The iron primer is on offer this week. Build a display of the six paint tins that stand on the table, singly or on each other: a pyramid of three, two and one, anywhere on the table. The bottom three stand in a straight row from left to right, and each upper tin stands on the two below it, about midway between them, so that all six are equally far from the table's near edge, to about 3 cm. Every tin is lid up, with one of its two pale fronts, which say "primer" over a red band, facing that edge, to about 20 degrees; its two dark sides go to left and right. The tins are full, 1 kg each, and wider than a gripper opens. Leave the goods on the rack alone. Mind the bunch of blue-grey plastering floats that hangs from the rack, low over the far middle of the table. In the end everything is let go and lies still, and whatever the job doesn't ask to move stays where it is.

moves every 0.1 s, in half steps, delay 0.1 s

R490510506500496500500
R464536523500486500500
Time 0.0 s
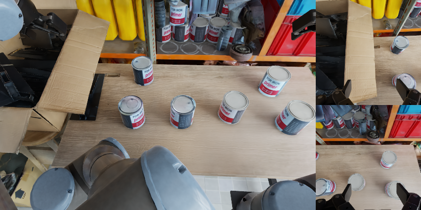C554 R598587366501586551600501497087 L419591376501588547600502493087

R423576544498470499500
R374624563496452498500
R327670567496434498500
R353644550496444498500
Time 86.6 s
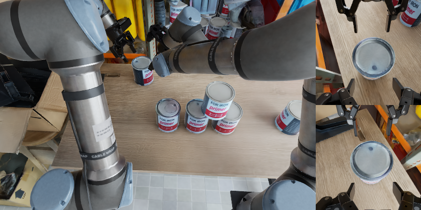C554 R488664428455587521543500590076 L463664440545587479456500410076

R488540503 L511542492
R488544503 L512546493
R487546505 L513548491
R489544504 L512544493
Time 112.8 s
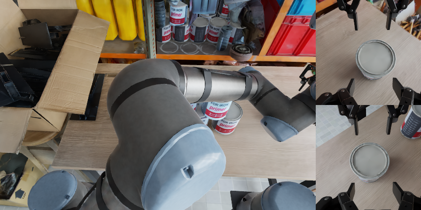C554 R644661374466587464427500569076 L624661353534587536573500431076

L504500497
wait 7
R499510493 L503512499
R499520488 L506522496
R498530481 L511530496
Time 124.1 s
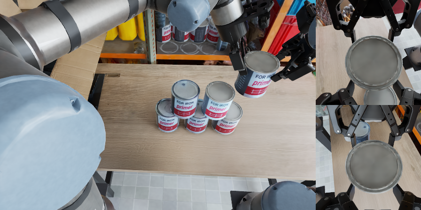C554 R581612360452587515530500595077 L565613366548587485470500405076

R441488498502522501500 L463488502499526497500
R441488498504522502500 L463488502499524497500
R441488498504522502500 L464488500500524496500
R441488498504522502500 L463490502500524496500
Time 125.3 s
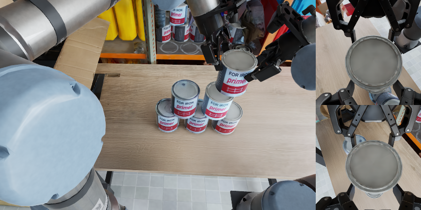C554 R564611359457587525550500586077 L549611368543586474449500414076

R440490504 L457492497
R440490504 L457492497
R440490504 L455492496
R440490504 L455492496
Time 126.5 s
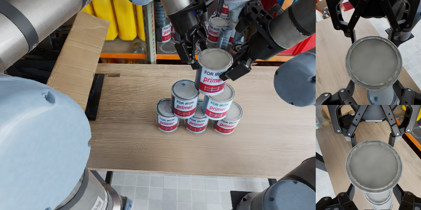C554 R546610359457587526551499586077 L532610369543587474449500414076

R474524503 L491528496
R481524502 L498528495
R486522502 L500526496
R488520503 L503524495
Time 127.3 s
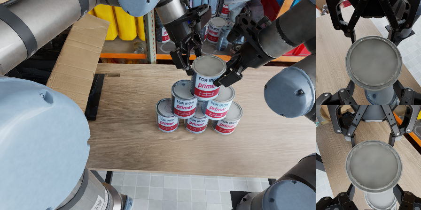C554 R544617360457587526551499586077 L529617369543587474449500414076

R492504503 L507508495
R492500503 L507504495
R493500501499500502500 L504504495
R495500502 L503502499
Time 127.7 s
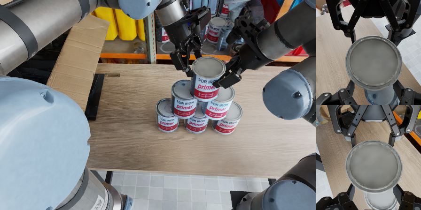C554 R544618360457587526551499586077 L529618369543587474449500414076

R498502499 L499504502
R503502499 L496504505500500500500
R510500494 L489502508
R516500490 L481500511
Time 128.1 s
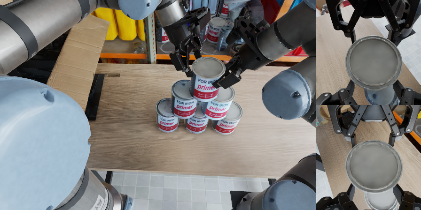C554 R544619360457586525551500586077 L529619369543586474449500414076

R517488488 L479488512
R517476488 L480476510
R517466488 L481464511
R516456490 L484458510
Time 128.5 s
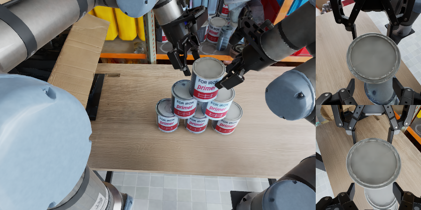C554 R545618358457586525551500586076 L527618370543587474449500414076

R516454490 L484454510
R513452491 L485452508
R513452491 L485450508
R513450491 L485450508
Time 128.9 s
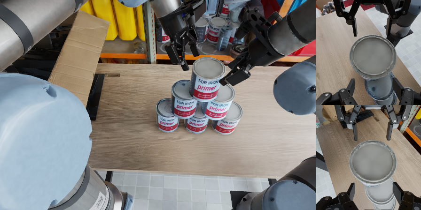C554 R547613357456586525551500586076 L525613371543587474449500414076

R511460492 L488460507
R509470495 L490472506
R506482496 L494482504
R504488497 L496490503
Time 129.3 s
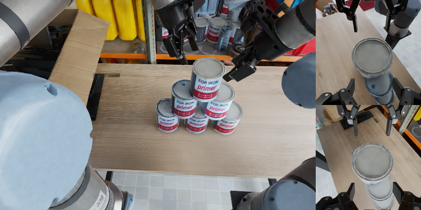C554 R548608357456586525551500586076 L524608372543587474449500414076

R501494498 L497494501
R501496498 L497496501
hold
hold
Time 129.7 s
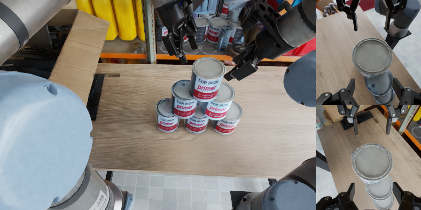C554 R549607356456586525551500586076 L523607372543587474449500414076

hold
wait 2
R506492496499502497512 L494494504500500500511
R513484491499502497512 L487486509500500500511
R521476488499502497512 L480478513500500500511
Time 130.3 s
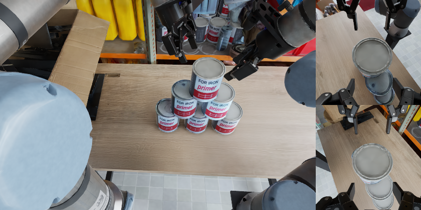C554 R549607356457586525551500586076 L523607372543587474449500414076

R525470485500500500512 L475470515500500500511
R528468485500500500507 L473468518500500500505
R528466483 L472468517
R528466483 L472466517
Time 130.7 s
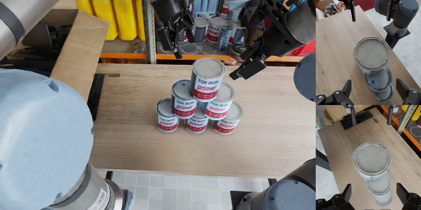C554 R552603355457587525551500586087 L520603374543587475449500414087

R529466481 L471466519
R528466483 L472466517
R528466483 L472468517
R528466483 L472468517
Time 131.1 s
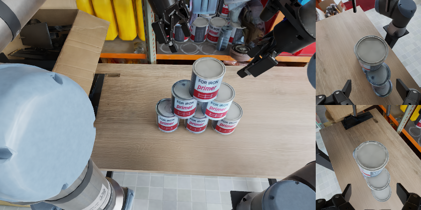C554 R555599352457587525551500586087 L517599376543587475449500414087

R521476488 L478476514
R515484492 L486484511
R509490495 L493492505
R505496498 L496496503
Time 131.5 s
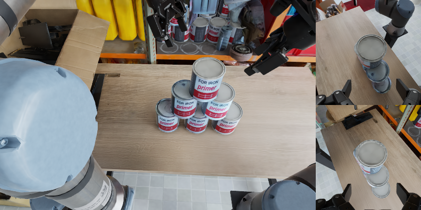C554 R558596351457587525551500586087 L514596378543587475449500414087

hold
hold
hold
hold
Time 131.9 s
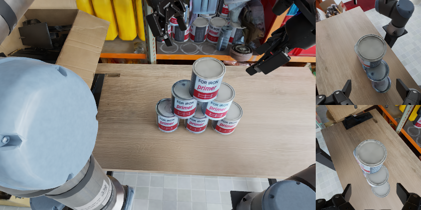C554 R559596351457587525551500586087 L514596378543587475449500414087

hold
hold
hold
hold
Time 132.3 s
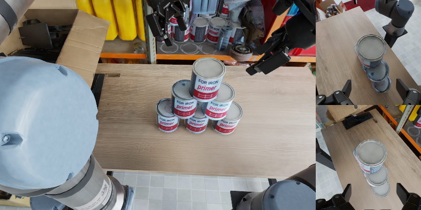C554 R559596351457587525551500586087 L514596378543587474449500414087

hold
hold
hold
hold
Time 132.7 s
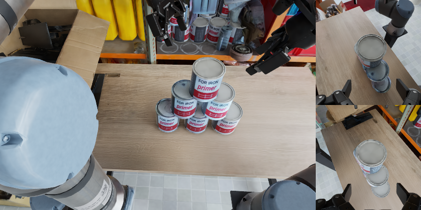C554 R558596351457587526551500586087 L514596378543587474449500414087

hold
hold
hold
hold
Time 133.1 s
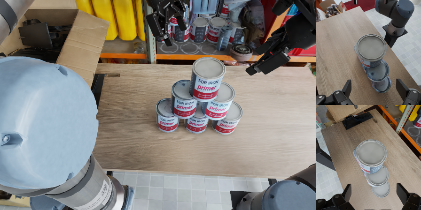C554 R558596351457587525551500586087 L514596378543587474449500414087

done
